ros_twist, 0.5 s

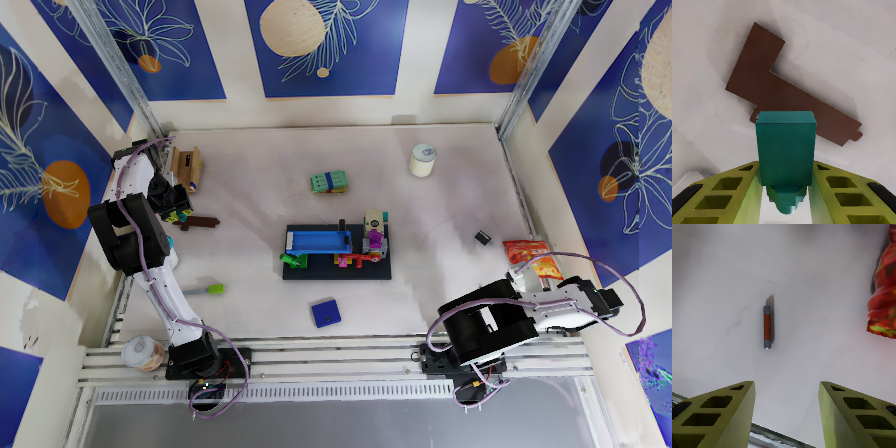R 118 -430 74, 48 13 -86, 36 -93 6, 37. L 390 425 73, 3 -6 -100, 41 -91 7, 25. Camera -169 -15 949, 51 1 -86, -2 -100 -2

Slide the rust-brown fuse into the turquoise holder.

right_twist: {linear: {x: 0.007, y: 0.015, z: -0.023}, angular: {x: 0.05, y: 0.01, z: 0.01}}
right_gripper: {position: 0.037}
left_twist: {linear: {x: 0.013, y: -0.115, z: 0.004}, angular: {x: -0.11, y: -0.19, z: -0.43}}
left_gripper: {position: 0.000}
